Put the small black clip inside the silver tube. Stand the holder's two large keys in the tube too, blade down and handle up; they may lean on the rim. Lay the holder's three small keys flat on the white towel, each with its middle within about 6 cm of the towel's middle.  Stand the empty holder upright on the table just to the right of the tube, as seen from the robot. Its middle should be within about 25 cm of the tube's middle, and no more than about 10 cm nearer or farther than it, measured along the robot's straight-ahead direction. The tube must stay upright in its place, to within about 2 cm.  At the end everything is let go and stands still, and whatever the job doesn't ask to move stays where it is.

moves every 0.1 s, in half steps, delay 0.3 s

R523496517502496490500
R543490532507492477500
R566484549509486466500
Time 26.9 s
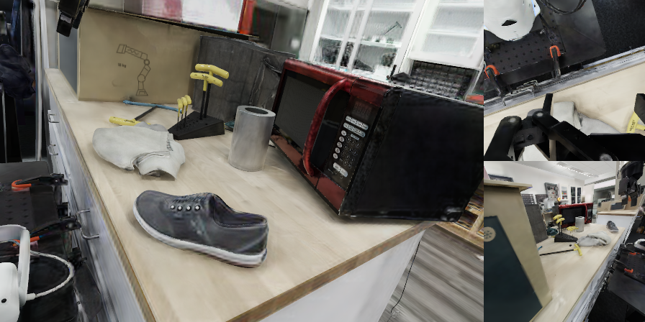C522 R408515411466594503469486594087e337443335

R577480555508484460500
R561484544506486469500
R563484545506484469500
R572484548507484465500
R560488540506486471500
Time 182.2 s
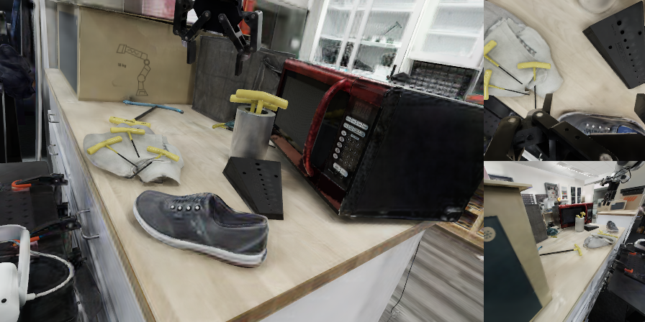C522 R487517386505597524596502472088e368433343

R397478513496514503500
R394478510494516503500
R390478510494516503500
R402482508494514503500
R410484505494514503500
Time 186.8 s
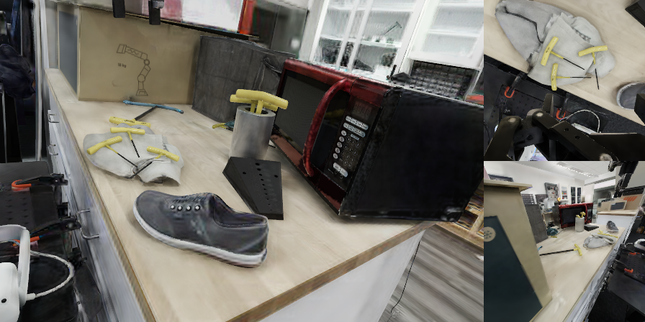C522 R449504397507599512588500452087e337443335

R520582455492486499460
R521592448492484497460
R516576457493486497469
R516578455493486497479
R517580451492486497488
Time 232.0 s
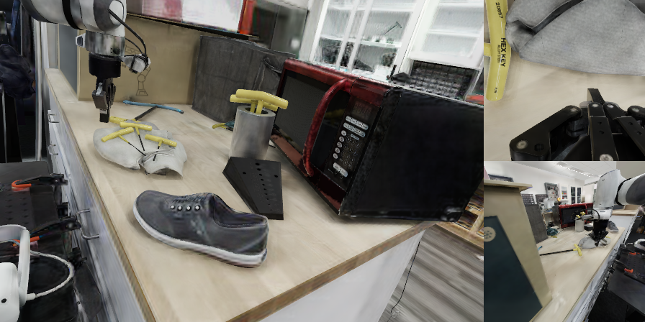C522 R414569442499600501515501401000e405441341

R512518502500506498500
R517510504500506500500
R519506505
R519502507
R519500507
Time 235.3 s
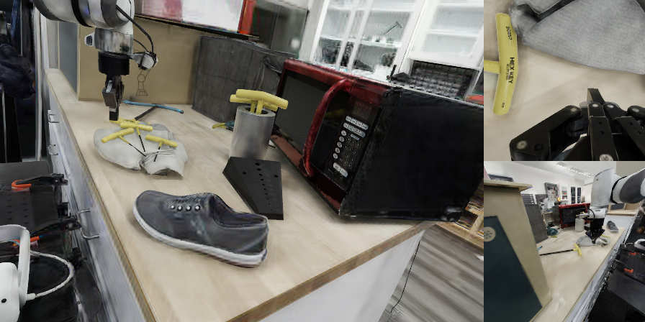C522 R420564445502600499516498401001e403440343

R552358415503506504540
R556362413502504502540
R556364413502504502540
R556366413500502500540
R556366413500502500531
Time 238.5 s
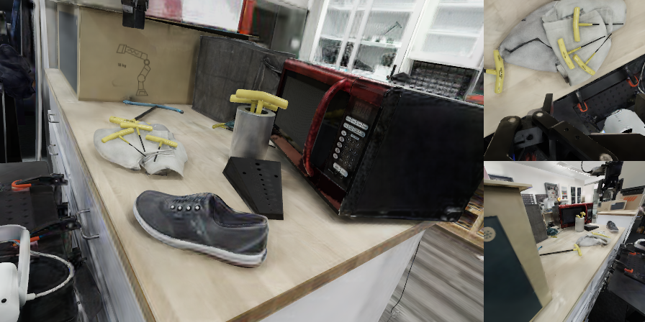C522 R440508419501600500511500401088e397455309

done
